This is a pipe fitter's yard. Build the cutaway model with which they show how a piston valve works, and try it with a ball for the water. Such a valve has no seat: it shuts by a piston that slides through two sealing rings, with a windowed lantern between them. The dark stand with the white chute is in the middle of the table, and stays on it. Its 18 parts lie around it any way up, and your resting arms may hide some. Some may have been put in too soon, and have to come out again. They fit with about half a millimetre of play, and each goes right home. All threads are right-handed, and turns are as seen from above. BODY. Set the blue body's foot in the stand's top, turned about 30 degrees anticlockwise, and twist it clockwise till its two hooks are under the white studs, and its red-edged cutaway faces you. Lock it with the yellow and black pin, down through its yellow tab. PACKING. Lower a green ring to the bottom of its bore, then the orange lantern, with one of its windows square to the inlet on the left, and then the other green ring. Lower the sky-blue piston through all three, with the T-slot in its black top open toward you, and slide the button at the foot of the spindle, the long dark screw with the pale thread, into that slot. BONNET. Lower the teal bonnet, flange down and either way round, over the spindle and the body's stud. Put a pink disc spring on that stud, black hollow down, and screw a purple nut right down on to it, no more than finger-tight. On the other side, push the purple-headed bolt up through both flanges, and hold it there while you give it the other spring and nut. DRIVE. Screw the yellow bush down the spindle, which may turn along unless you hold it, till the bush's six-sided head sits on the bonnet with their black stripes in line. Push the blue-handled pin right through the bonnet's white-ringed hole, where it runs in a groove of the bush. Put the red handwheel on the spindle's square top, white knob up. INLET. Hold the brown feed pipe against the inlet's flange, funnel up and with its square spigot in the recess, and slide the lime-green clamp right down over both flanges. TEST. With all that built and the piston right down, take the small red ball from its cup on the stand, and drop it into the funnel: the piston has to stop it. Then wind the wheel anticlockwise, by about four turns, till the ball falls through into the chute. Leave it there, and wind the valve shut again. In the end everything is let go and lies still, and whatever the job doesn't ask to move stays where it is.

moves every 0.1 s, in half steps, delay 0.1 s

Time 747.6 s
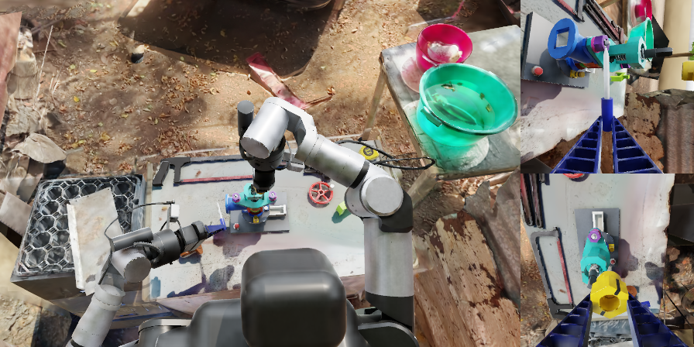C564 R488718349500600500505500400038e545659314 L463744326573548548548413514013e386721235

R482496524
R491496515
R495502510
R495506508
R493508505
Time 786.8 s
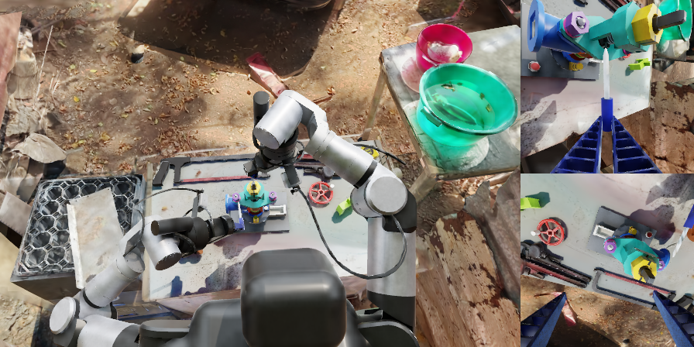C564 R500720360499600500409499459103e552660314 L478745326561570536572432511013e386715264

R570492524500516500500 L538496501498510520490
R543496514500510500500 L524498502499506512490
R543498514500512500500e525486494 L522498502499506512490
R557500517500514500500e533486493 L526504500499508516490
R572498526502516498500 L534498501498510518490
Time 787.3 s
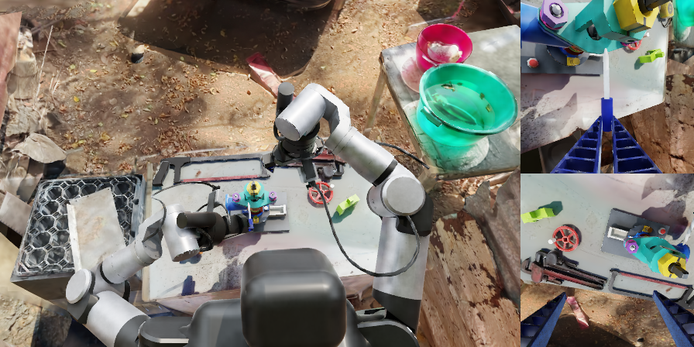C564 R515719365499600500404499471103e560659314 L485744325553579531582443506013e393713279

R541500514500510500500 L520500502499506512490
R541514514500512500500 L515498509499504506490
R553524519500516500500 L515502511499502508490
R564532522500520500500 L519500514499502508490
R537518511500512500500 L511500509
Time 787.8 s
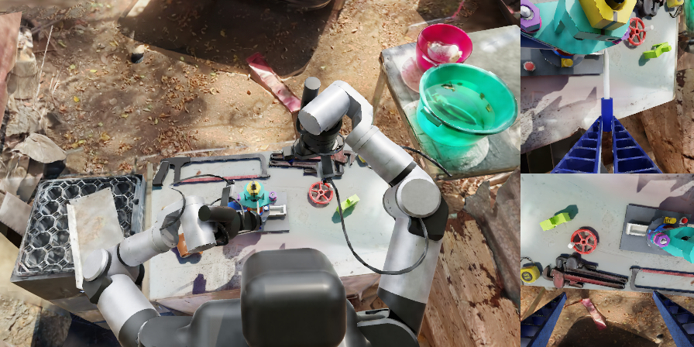C564 R529723369499600500401499483103e567660313 L491744327548584528586450504013e400711288

R524532506500512500500 L502500504
R519554508500514500500
R529570509500516498500
R518542506500510500500
R514542503500510500500
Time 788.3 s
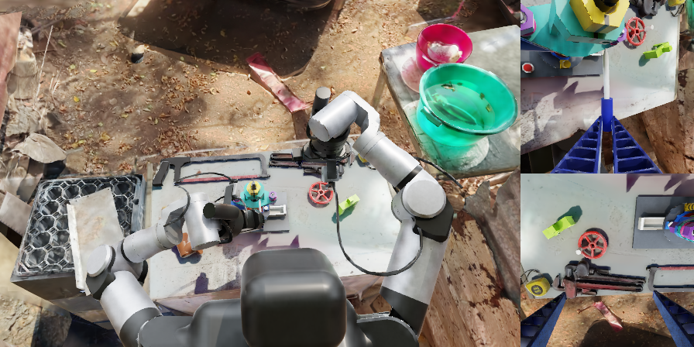C564 R535734371500600500400500494103e572665313 L491744327547584527587450504013e402710290

R513558507502514500500
R520574504500516500500
R512544501498510500500
R512544503498510500500
R513558507500514500500
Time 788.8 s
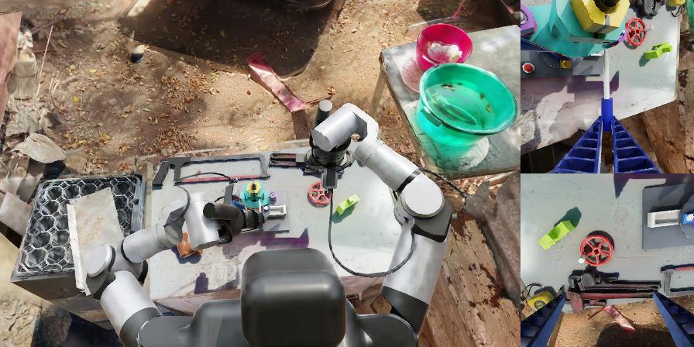C564 R537747372499600500400499505103e574671313 L491744328547584527587450504013e402710290

R520574504500516500500
R510544503500510500500
R510544503500508500500
R513558507502512500500
R522574504500516498500
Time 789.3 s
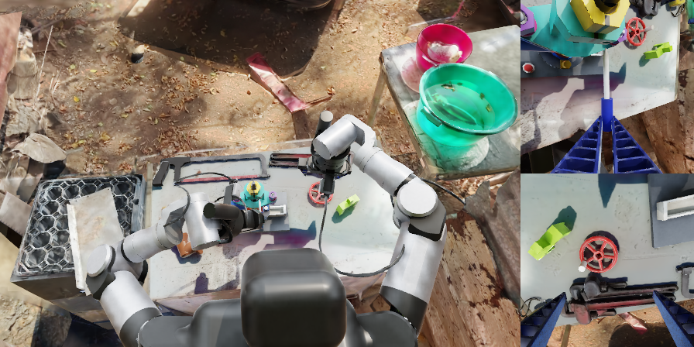C564 R542762373500600501401500516103e575677314 L491744328547584527587450504013e402710290

R512546503500510500500
R510542503500510500500
R509548507500512500500
R512554503498512500500
R512540505500510500500
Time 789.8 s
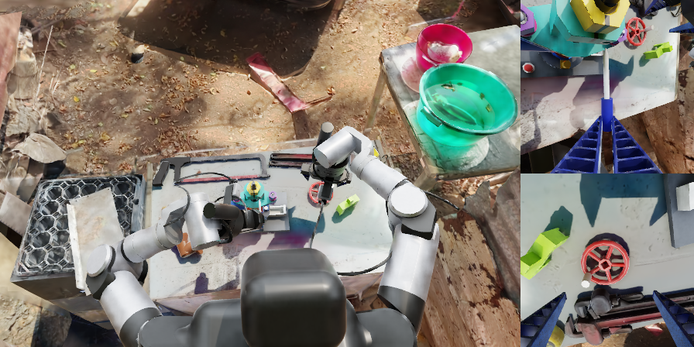C564 R545775374500600500404500526103e574684314 L491744328547584527587450504013e402710290

R510528503500506500500
R504524502
R500522502502502500500
R500520502
R500516500
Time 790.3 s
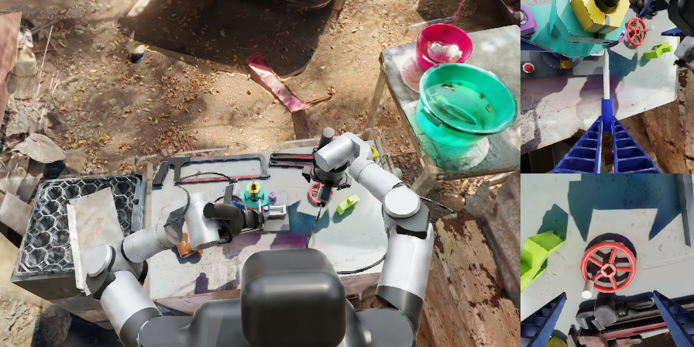C564 R546781374500600500404500530103e572688314 L491744328547584527587450504013e402710290

R500512502
R500512502
R500512502
R502512502500502500500
R502508502
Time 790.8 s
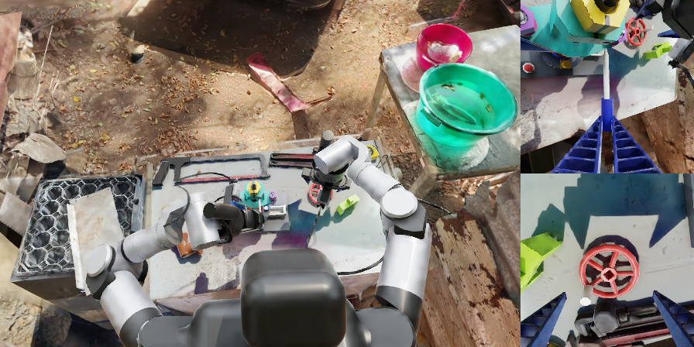C564 R546784374500600500405500530103e572689314 L491744328547584527587450504013e402710290

R500504502
hold
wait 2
L500498504
L497498508500502500490
L497498506
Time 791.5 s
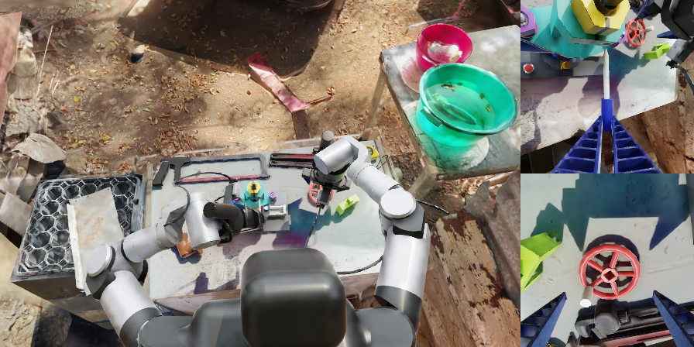C564 R546785375500600500405500530103e571690314 L491744328547584527587451503013e402710290

L499498506
L501498508
L503498512
L503498512
L501498512
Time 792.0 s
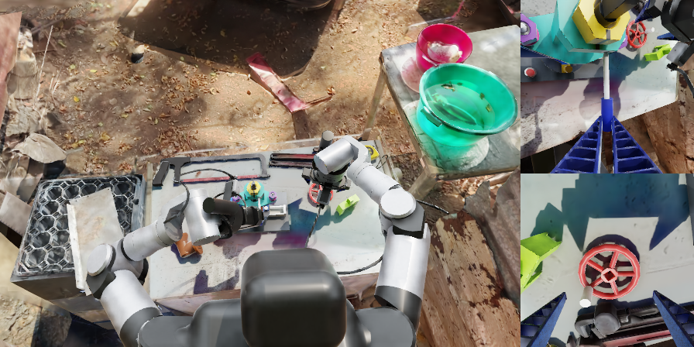C564 R546785375500600500405500530103e571690314 L491744331547584527587451503013e403710291

L501500512
L501500512
L501500512
L499500512
L499500512
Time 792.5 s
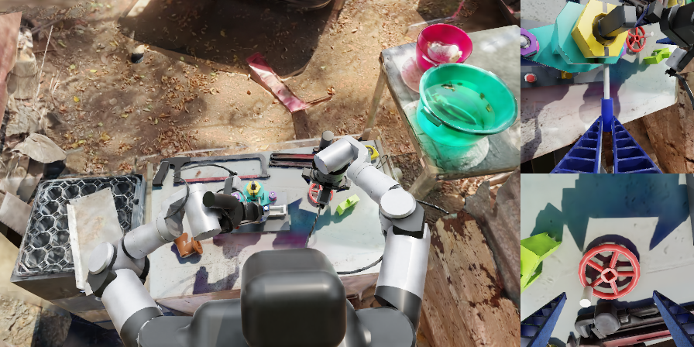C564 R546785375500600500405500530103e571690314 L490744334547584527587450503013e403709292

L501500512
L501500512
L501500510
L501500510
L501500512
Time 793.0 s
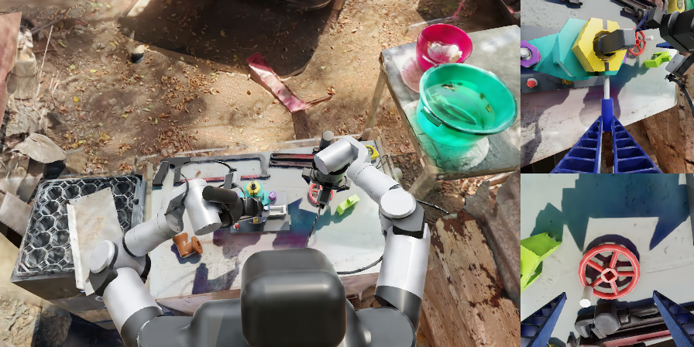C564 R546785375500600500405500530103e571690314 L490744337547584527587451503013e404709293

L501500512
L501500512
L501500512
L501500510
L501500510
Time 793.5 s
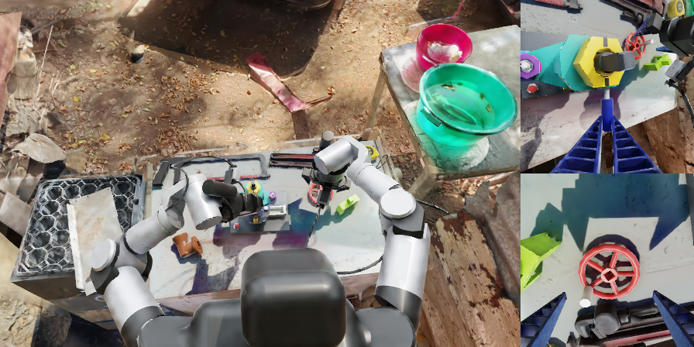C564 R546785375500600500405500530103e571690314 L490744340547584527587451503013e405709293

L501500512
L501500512
L501500512
L501500512
L501500512
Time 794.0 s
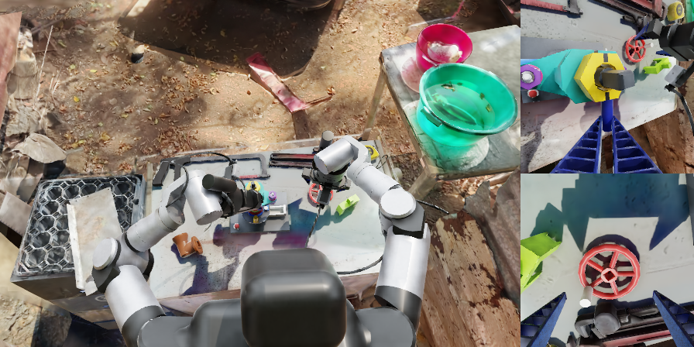C564 R546785375500600500405500530103e571690314 L490744343547584527587451503013e406708294

L501500506
hold
hold
hold
L500502502500500500514
L500502502500500500510
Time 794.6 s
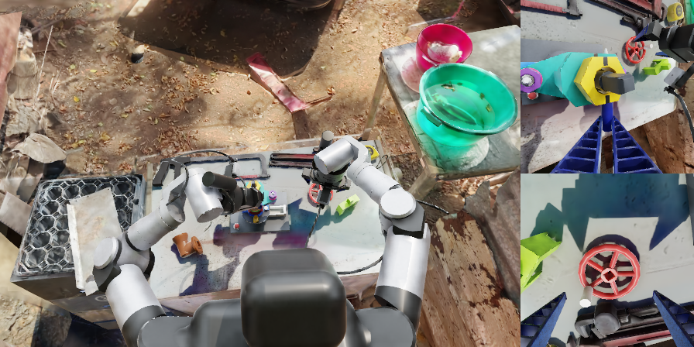C564 R546785375500600500405500530103e571690314 L490744343547584527587450503015e406708295

L500500500500500500507
hold
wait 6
R500516500 L487478493
R500532500 L475458486
R500542498 L453464484515502493500
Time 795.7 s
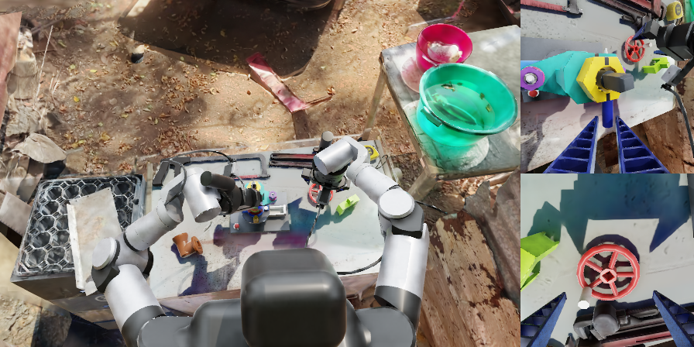C564 R546788375500600501405500530103e570692314 L488740342547584527587450503023e402708290

R502542498 L439482481525506484500
R502542498 L432504474530508483500
R504540500 L436510476530508481500
R504524500 L436514476530508481500
R504506500 L434514476530508481500
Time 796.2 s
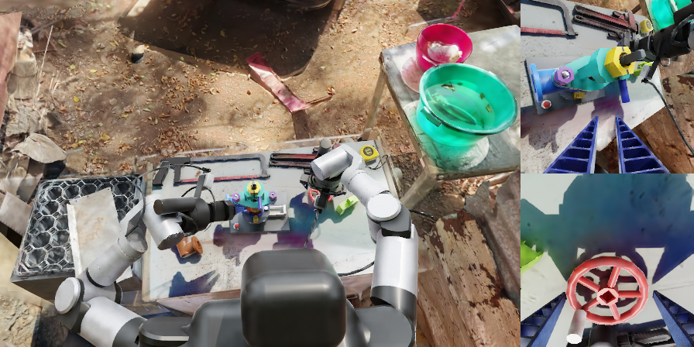C564 R546797375500600500405500530103e566698314 L473738337563565543576439480023e387713266

L434516476528506480500
L431516480528504480500e505538370
L431516482528504480500e526548386
L433516484524504480500
L453512492513500487500
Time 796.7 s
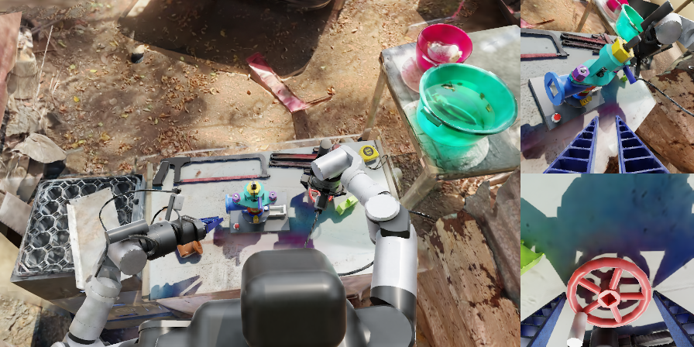C564 R546797375500600500405500530103e566698314 L458740331577538551562435455023e386721237

L462512495511500491500
L467508491515504489500
L465512491511502489500
L470510493509502493500
L480506496507500495500
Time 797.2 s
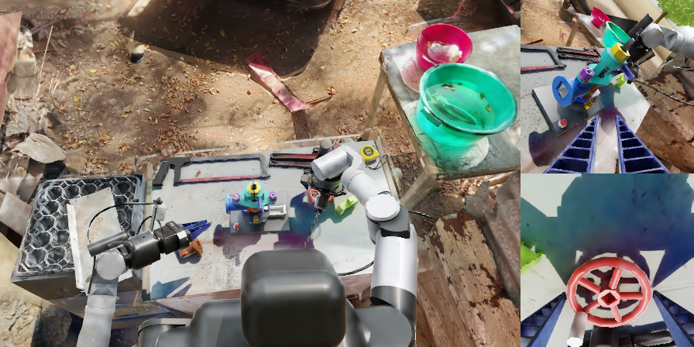C564 R546797375500600500405500530103e566698314 L451741329581526552555436446023e392727229

L482506496504500496500
L484506495504502496500
L484506497504500496500
L486506497504500496500
L488506495504502496500
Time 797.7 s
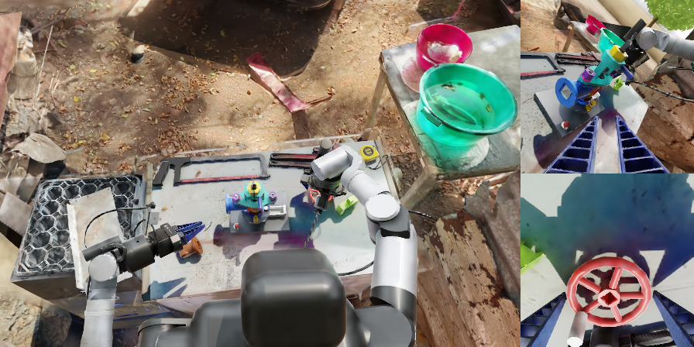C564 R546797375500600500405500530103e566698314 L447742328583520552552438442023e394729228

L486506497504500496500
L490502499
L496502500
hold
L498504498
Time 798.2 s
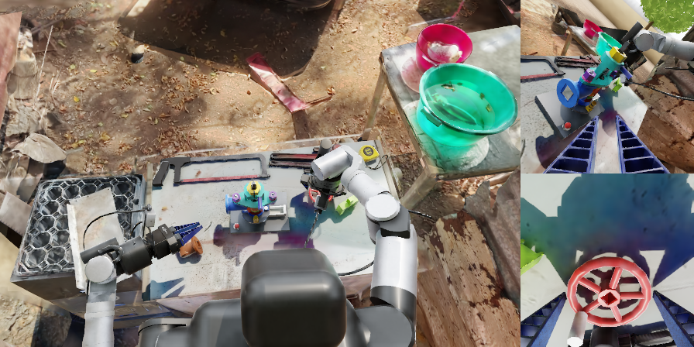C564 R546797375500600500405500530103e566698314 L446742327583518553551438441023e395730227

L498504498
hold
hold
hold
R500500500500498500477
R500500500500498500477
R500500500500500500487
R500500500500500500487
R500500500500500500487
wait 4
R500476500
R500450500
